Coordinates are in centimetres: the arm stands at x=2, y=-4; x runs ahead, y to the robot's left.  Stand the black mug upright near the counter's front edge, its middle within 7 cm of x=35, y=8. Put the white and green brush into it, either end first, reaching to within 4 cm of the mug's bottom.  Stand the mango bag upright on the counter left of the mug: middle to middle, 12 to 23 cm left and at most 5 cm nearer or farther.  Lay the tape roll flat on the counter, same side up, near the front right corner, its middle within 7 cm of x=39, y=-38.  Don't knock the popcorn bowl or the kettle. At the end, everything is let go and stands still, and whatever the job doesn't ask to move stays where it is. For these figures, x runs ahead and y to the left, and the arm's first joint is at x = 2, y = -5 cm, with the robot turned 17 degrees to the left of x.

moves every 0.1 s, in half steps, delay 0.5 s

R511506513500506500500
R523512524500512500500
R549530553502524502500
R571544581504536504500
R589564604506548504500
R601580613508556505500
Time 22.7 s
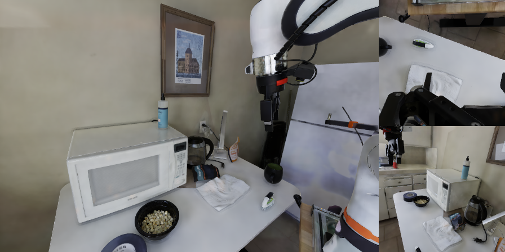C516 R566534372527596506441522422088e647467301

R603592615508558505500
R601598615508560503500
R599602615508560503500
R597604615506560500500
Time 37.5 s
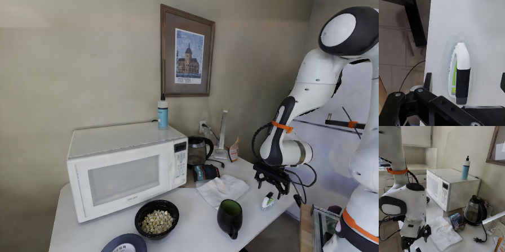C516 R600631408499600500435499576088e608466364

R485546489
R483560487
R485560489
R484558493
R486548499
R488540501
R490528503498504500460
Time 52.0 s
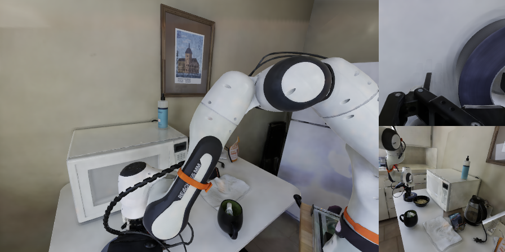C516 R463645343503600500400503491088e549501346

R496500500500500500460
R500496500500500500460
R502496500500500500460
R502496500500500500460
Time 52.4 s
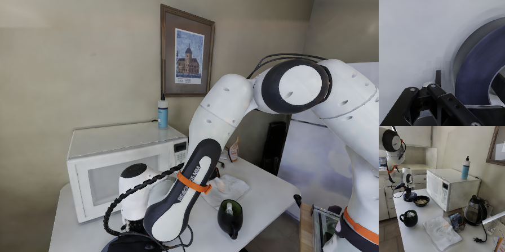C516 R462647344501600500400501491057e548503346

R502496500500500500460
hold
hold
hold
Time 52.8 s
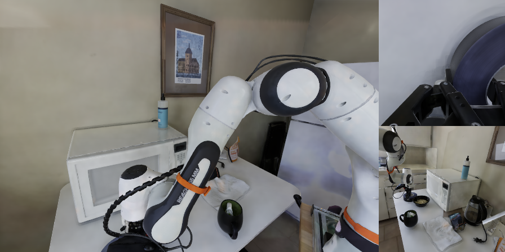C516 R461648344500600500400500491043e548503346

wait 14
R503490484
R502484470
R501458454
R498432442
R510394445
R523362451
R559354482
R592354510
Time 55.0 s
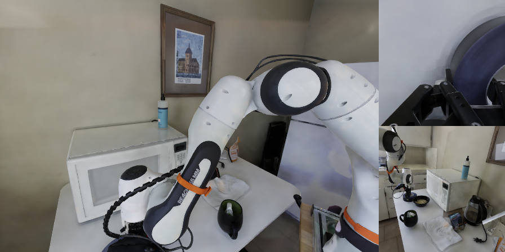C516 R462647341500600500401500490042e548502344

R625374546
R648392572
R658412590
R656424596
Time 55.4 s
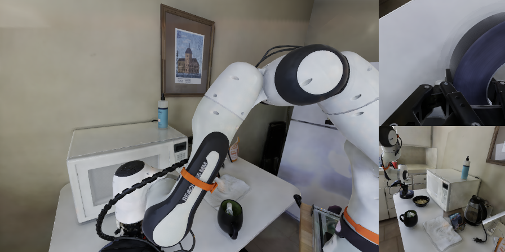C516 R462634334499600501401499489042e553493342

R648434600
R640438599496498506490
R634444601498496506490
R628446602499496508490
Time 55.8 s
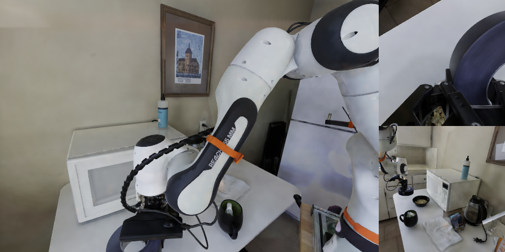C516 R480620344502600501400502492042e567477342

R624452604499496508490
R623456608499496508490
R623460612501496508490
R623464616501496508490
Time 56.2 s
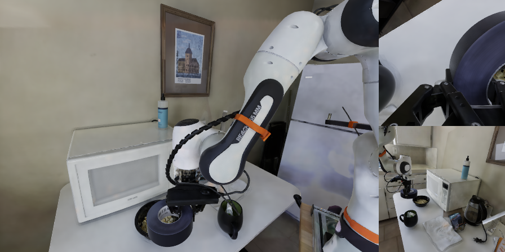C516 R504614361503600500400503493042e583467344

R623468614503496508490
R625472614503496508490
R625476612503496508490
R627480610504496506490
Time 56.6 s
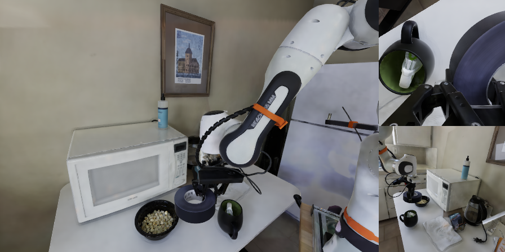C516 R525611377503600498400503493042e596462343

R629484611504496506490
R631488611504494506490
R635492609504494506490
R637494609504494506490
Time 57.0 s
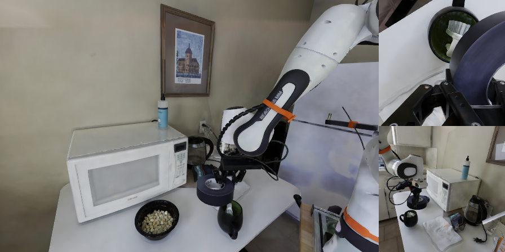C516 R547609393503600498400503493042e605459342

R639500609506496504490
R641504609506496504490
R643514608504496502490
R645520612504496502490
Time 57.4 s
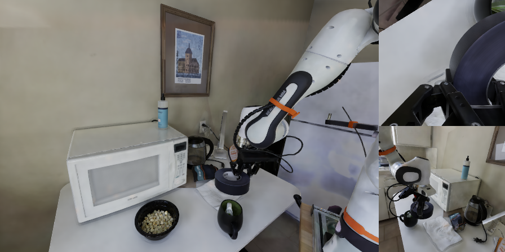C516 R569610407502600497400502493042e611459343

R647526616
R649532620504494500490
R651542620502494500490
R653548620
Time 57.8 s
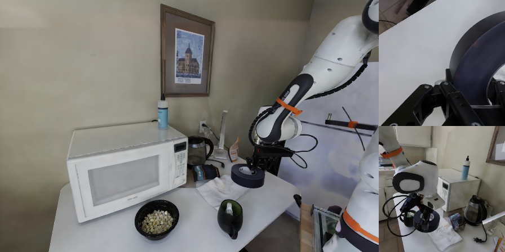C516 R593611419500600498400500493042e615459347

R651562618e495564632
R649574616e505576637
R629588607502494498490
R612600597502494498490
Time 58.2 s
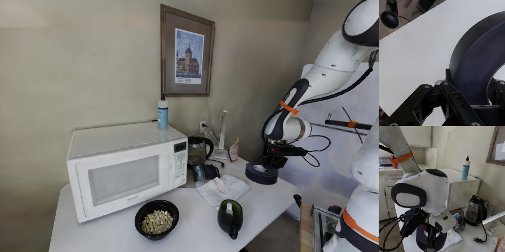C516 R615615430499600499400499493042e616462357

R579602581
R552600567
R524586556
R511572549504496502490
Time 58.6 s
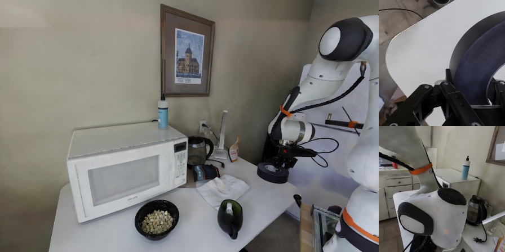C516 R637623442499600499400499493042e617469371

R501554542504496504490
R500542538504496504490
R500532534504496504490
R500526532504498504490
